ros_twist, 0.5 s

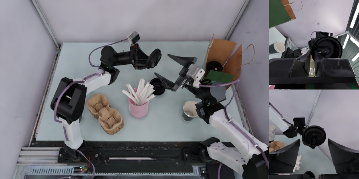R 263 -89 397, 44 80 40, 72 -59 38, 83. L 320 -52 345, -2 -98 20, -24 20 95, 11. Camera -171 7 957, 50 3 -86, 1 -100 -3

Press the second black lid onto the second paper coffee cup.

right_twist: {linear: {x: 0.000, y: 0.001, z: -0.001}, angular: {x: 0.00, y: 0.00, z: 0.00}}
right_gripper: {position: 0.084}
left_twist: {linear: {x: 0.000, y: 0.000, z: 0.000}, angular: {x: 0.00, y: 0.00, z: 0.00}}
left_gripper: {position: 0.008}
